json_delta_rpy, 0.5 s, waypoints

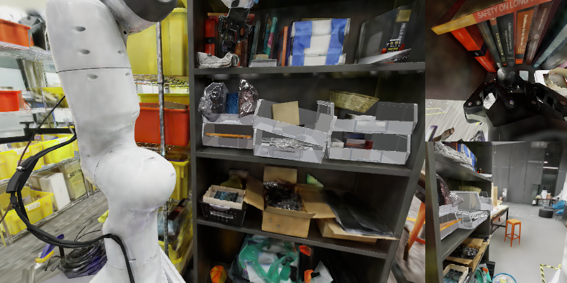R 563 242 497, 35 68 -65, 69 -66 -31, 54. Camera -100 -380 289, 65 71 -27, 74 -67 1

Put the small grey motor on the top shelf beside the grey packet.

{"arm": {"position": {"x": 20.1, "y": 22.2, "z": 12.3}, "rotation": {"roll": 0.6, "pitch": -1.7, "yaw": -1.3}, "grip": 0.17}}
